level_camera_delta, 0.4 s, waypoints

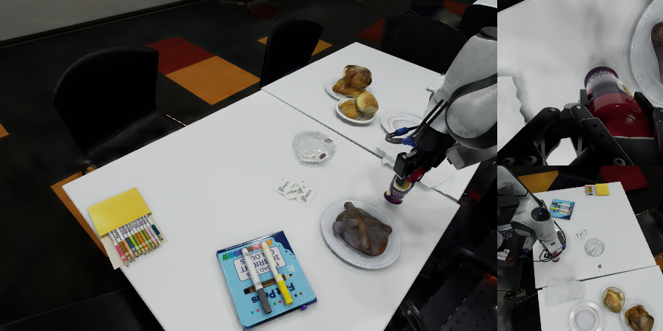R 424 508 483, 1 100 -1, -93 1 -36, 50. Camera 618, 5 71 70, 100 -7 0

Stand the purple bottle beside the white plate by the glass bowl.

R510520498500500501459
